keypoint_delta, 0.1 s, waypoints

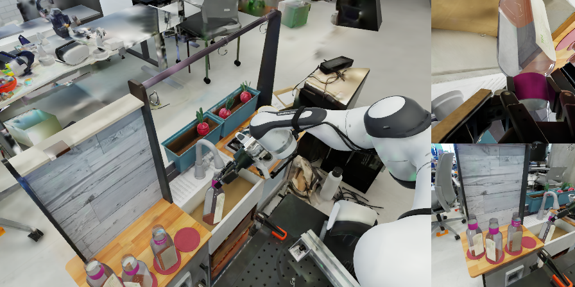R 8 858 640, -71 58 -40, 3 -55 -84, 39. Camera 919, 0 71 71, 100 0 0

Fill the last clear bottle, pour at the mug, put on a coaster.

R500492511508481456507523522
